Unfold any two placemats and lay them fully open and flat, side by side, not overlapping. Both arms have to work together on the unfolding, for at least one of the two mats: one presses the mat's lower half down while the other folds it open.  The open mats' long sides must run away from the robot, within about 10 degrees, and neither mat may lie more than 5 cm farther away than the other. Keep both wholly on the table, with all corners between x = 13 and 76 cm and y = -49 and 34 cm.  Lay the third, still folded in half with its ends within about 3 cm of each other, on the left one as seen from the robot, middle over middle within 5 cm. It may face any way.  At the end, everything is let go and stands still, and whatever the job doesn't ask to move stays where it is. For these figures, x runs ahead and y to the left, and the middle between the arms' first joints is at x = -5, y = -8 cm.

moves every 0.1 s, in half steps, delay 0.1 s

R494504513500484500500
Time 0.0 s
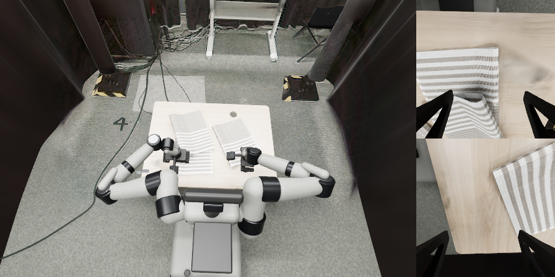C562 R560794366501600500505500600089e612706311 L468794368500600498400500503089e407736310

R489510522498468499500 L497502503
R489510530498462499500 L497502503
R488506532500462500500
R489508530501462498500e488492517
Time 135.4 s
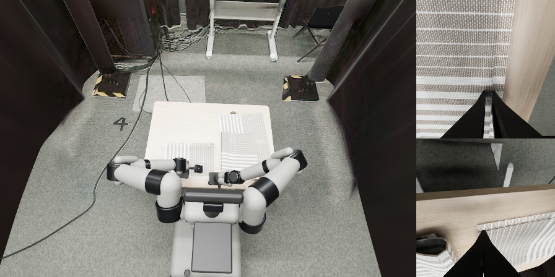C562 R518817351476594525403476496000e592708335 L475822359501600501499501400008e419720327

L499498496497500501493
L497498497500500500493
hold
L497498497
L497500497
L497500497
L496498499
L496500499
hold
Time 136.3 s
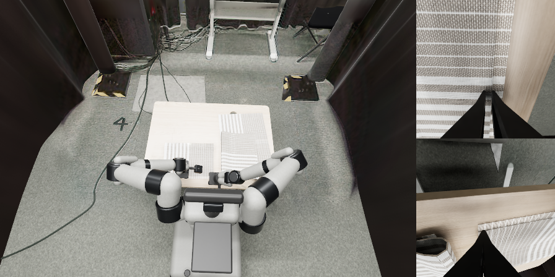C562 R518817351476594525403476496000e592708335 L475822359501600501499501400008e418720327

hold
hold
L500488500
L500476500
L501468504
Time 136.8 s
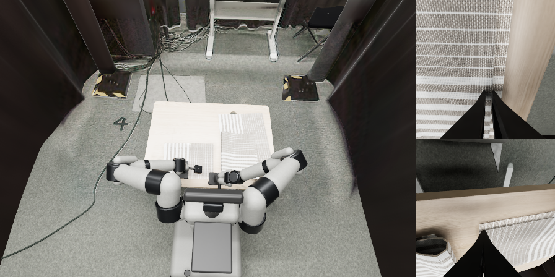C562 R518817351476594525403476496000e592708335 L474821359500600501499501400008e418719327

L502478507
Re516512490 L501478509
Re518516489 L502474507
L501466511
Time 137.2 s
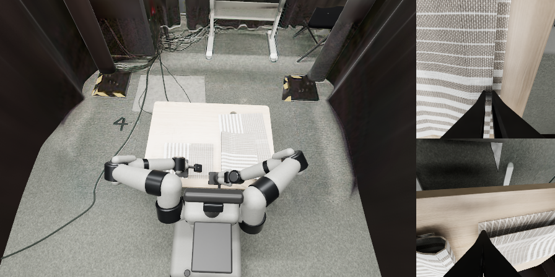C562 R517817352476593526403476496000e593709334 L474817359500600501499501400008e418716326

L501466511
L501470511
R493500510 L502474513
R484502518e501522503 L502476515
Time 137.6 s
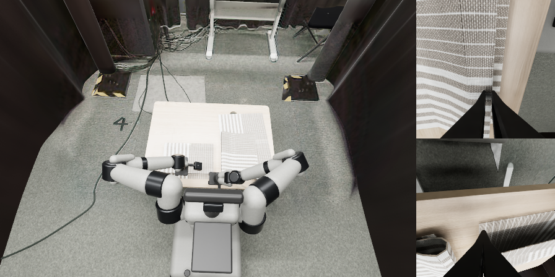C562 R517817351476594525403476497000e594710334 L474812360500600500499500400008e417712325

R480506525e498526506 L500474519
R483510522 L502472521
R485512521 L502472520
R479508521 L505472518
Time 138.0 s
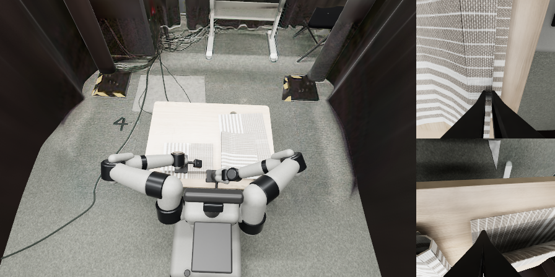C562 R513818355475593526403475496000e593713335 L474808362500600500499500400008e417709325

R485508516 L504478516e509478505
R487510515 L504476522e508476507
R486510519 L506474529
R485510522 L506474529
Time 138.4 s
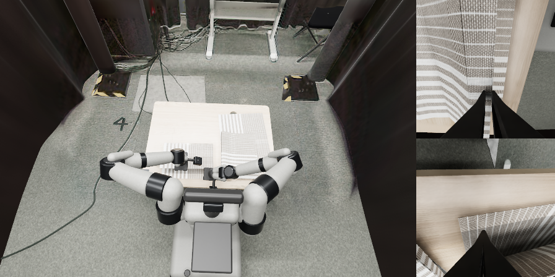C562 R510819359475593525403475496000e591715338 L474804364500600500500500400008e418705325

R483512522 L509474526
R483512522 L513472525
R490508514 L514480517
R496506511 L512482516
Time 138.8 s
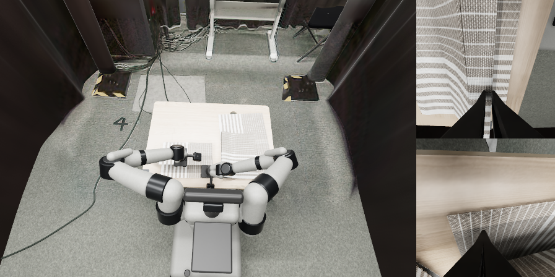C562 R507821363475593526403475496000e588718340 L473800368500600501500501400008e419703325

R502508513 L509482519
R501508517 L509478526
R500508513 L507480523
R499508510 L508482521
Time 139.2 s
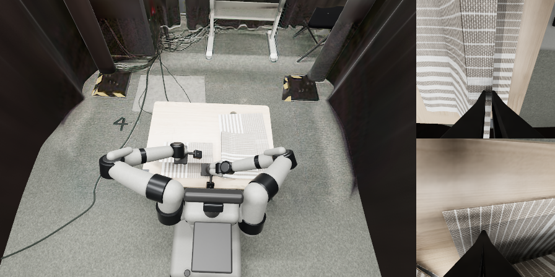C562 R507822365476594526403476496000e587719340 L474797370500600500499500400008e419702325

R499506510 L509484519
R498504508 L509484518
R497504503 L508486515
R497504503 L507486517
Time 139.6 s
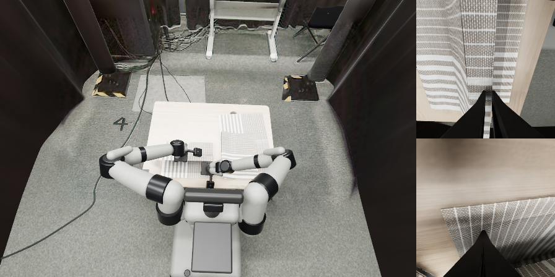C562 R507823367476594526403477496000e587719341 L474795372500600500500500400008e419701326

R499504504 L509486518
R499506504 L510486516
R501506503 L510486516
R501506503 L510486516
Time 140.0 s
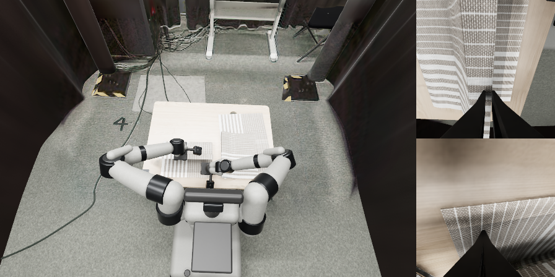C562 R507823367476594526403476496000e587719341 L473794374500600500500500400008e420700326

R501508503 L510488514
R501508503 L510488514
R502508501 L512488514
R503508499 L514486517
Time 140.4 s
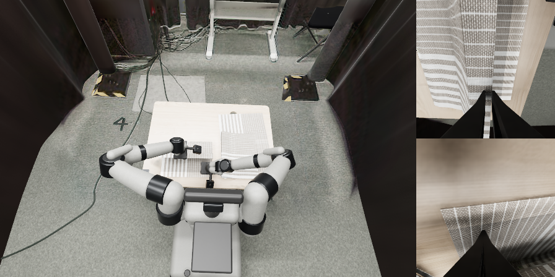C562 R507823368476593526403476495000e586719341 L473793375499600500500500400008e420699326

R503510499 L512486516
R503510499 L512486514
R503510499 L514486517
R503510497 L514488515
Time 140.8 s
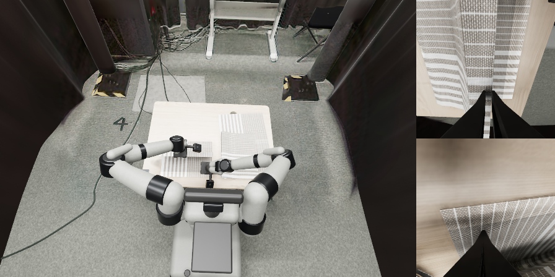C562 R506823368475593526403476496000e586720341 L473792377499600500500500400008e420699326

R503510497 L514490510
R503510497 L515492507
R503510497 L513494506
R503510497 L513494506
R503510497 L513494506
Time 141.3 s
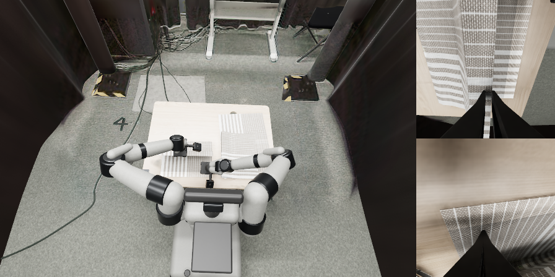C562 R506823368475593526403476496000e586720341 L473791378499600500500500400008e420699326

R503510497 L511494505
R503510497 L510496503
R503510497 L508498502
R503510497 L508498500
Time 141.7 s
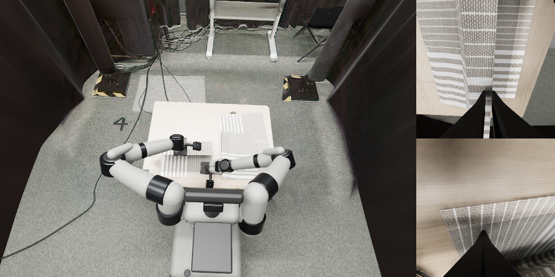C562 R506823368475593526403476496000e586720341 L473791379499600501501501400008e421699327

R503510497 L506498500
R503510497 L506498500
R503510497 L506498500
R503510497 L506500500
R503510497 L506500500
R503510497 L507500498
R503510497 L507500498
R503510497 L506500500
R503510497 L506500500
R503510497 L505494510
R503510497 L506490521
R503510497 L506488529
R503510497 L506488527
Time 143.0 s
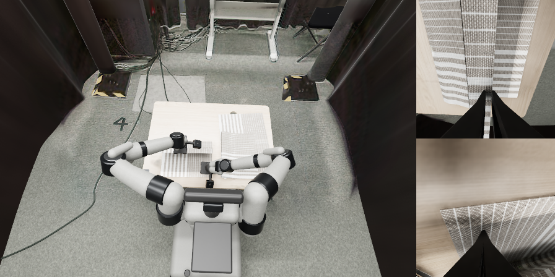C562 R506823368475593526403476496000e586720341 L473789382499600501500501400008e421699328

R503510497 L507490525
R503510497 L507488525
R503510497 L507488525
R503510497 L505492518
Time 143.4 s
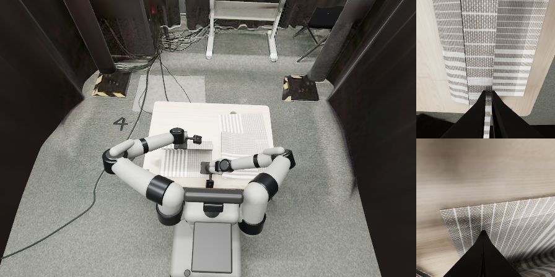C562 R506823368475593526403476496000e586720341 L473787387499600501500501400008e423698330

R503510497 L505494518
R504510495 L506494521
R504510495 L506490529
R504510495 L504490528
